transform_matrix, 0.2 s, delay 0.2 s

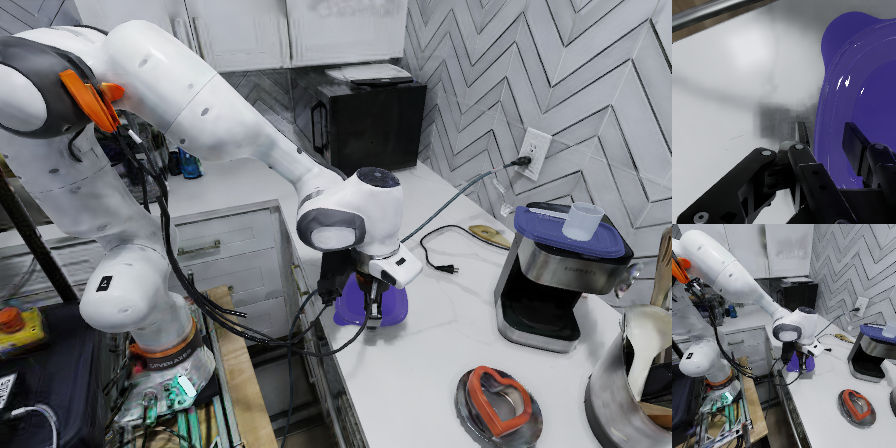R 402 -176 22, 0 -1 -100, 48 88 -1, 31. Camera 139 -568 602, 35 74 -57, 90 -44 -2
matrix: -0.880 0.475 -0.002 0.402 0.475 0.880 -0.009 -0.176 -0.002 -0.009 -1.000 0.022; gripper: 0.031

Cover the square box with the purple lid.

matrix: -0.871 0.491 -0.003 0.405 0.491 0.871 0.002 -0.175 0.003 0.000 -1.000 0.010
